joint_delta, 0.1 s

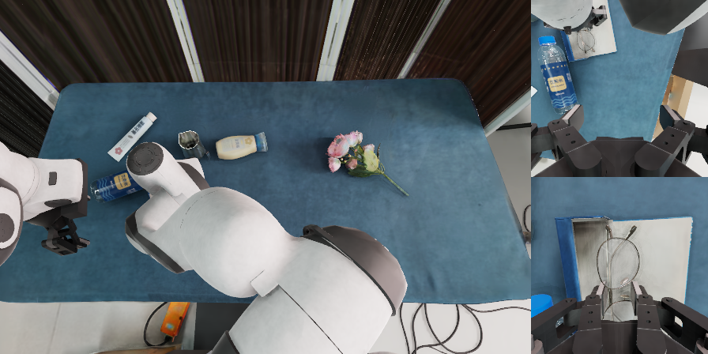R joints 44 40 0 -102 -4 149 72, 503 223 34, 12 7 -99, -93 -34 -14, 27. L joints 8 -30 6 -150 2 121 44, 368 337 274, 1 -1 -100, -98 -21 -1, 85. Camera 205 -24 867, 40 0 -92, 0 -100 0

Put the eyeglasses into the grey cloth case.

R505505496497488521518473
